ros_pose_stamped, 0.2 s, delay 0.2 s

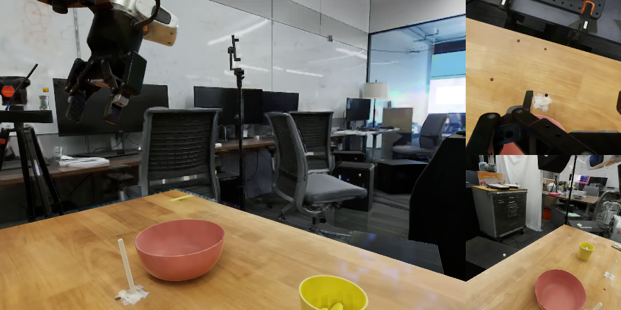R 388 117 287, -37 -11 -92, -33 94 2, 88. Camera 270 -352 296, 63 76 -14, 77 -64 -2
pose: {position: {x: 0.3877, y: 0.1174, z: 0.2866}, orientation: {x: 0.167, y: -0.966, z: 0.025, w: 0.197}}
gripper: {position: 0.0881}

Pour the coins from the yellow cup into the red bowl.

pose: {position: {x: 0.4541, y: 0.0420, z: 0.2466}, orientation: {x: 0.385, y: -0.870, z: 0.158, w: 0.265}}
